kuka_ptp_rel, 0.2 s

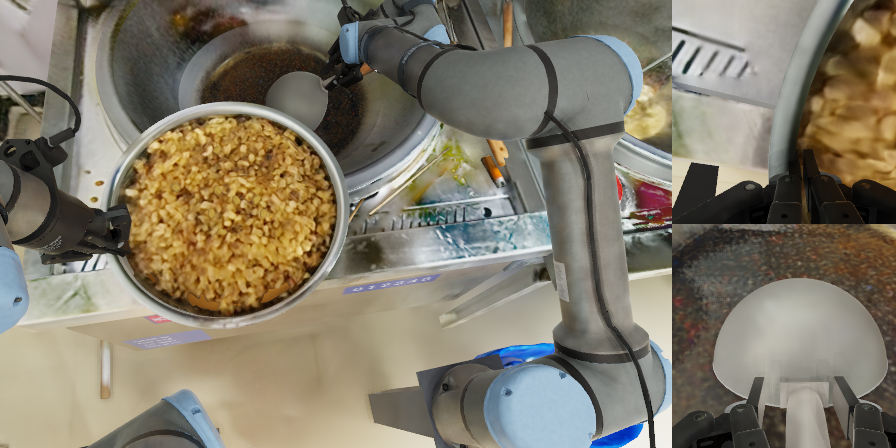R joints -86 -152 -60 -58 130 -89, 807 -204 -38, -3 64 -77, 100 5 0, 48. L joints -69 -66 -134 -71 77 6, 339 223 163, 7 -23 -97, 25 -94 24, 4. Camera 79 5 755, 38 -17 -91, -20 -97 10

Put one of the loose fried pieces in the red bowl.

R: PTP_REL {A1 0.00, A2 0.03, A3 0.03, A4 0.09, A5 0.03, A6 0.00}
R: GRIP(54.9)
L: GRIP(0.0)
